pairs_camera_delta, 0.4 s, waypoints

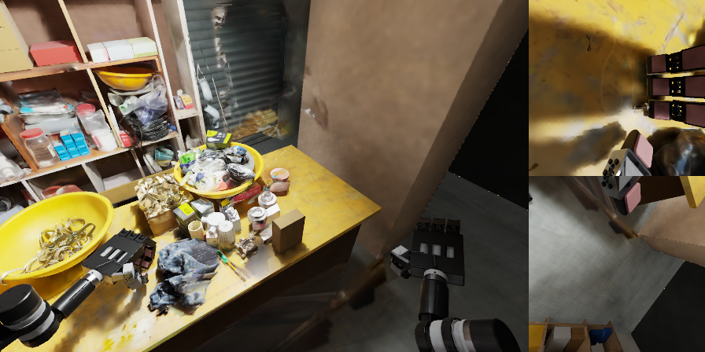R 460 263 744, -20 1 98, 97 -9 20, 117, tips -37 85 167, 69 210 227, 67 239 202, 64 257 170. L -414 328 869, 83 27 48, 42 25 -87, 44, tips -20 -100 155, -24 -142 157, -30 -162 132, -34 -183 108. Base. Camera 816, 0 -78 -62

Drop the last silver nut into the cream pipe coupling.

R: position x=+0 y=+0 z=+0 thumb thumb_x=-1 thumb_y=+0 thumb_z=-1 middle middle_x=+0 middle_y=+0 middle_z=+0 ring ring_x=-1 ring_y=+0 ring_z=+0 | L: position x=-6 y=+10 z=-12 grip=-1 thumb thumb_x=+0 thumb_y=+0 thumb_z=+0 index index_x=+0 index_y=+0 index_z=+0 middle middle_x=+0 middle_y=+0 middle_z=+0 ring ring_x=+0 ring_y=+0 ring_z=+0
